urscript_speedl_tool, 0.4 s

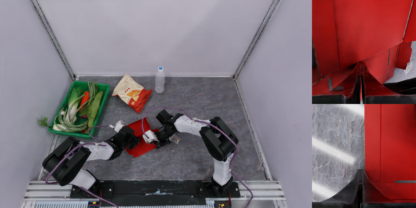R 21 962 374, -59 73 -34, -46 4 89, 0. L -78 965 418, 32 69 65, 66 -65 37, 0. Camera 981, 1 83 56, 100 -2 0

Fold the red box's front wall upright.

speedl(in_tool([-0.001, 0.002, -0.001, 0.00, 0.00, 0.00]), a=5) # right
rq_move(255) # right
speedl(in_tool([0.002, -0.001, 0.000, 0.00, 0.00, 0.00]), a=5) # left
rq_move(255) # left
